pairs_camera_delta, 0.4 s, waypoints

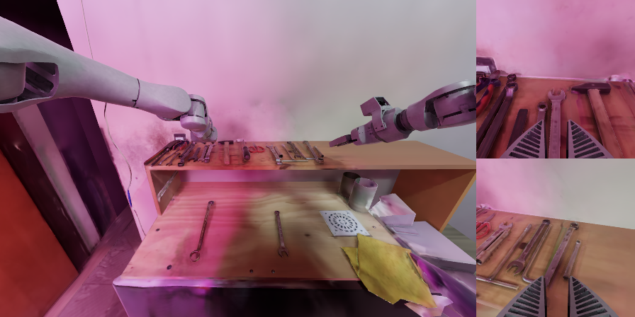R 386 -58 687, -21 17 96, 97 -11 23, 27. L -138 -80 819, -4 15 99, 100 -4 5, 25. Base. Camera 611, -1 -91 -41

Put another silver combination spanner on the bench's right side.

R: position x=+0 y=+0 z=+0 grip=+1 | L: position x=-4 y=+34 z=+26 rotation rx=+0.0 ry=-0.2 rz=+0.3 grip=+1 | base forward=+0 left=+0 turn_left=+0.0
